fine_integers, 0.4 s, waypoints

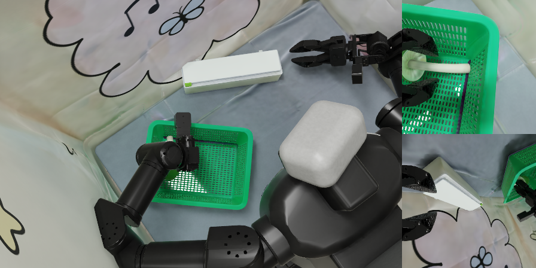R 364 -288 151, 57 73 -37, 54 1 84, 38. L 338 228 35, 23 15 -96, -53 -81 -25, 44. Camera 142 247 1434, 14 -10 -98, -58 -81 0
36417,-28814,15074,12995,21340,16803,3810,33799,22823,3505,-27922,8491,-2649,4433

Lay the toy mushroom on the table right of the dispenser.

36421,-28817,15073,12999,21345,16793,3838,33825,22858,3534,-27863,8469,-2590,0
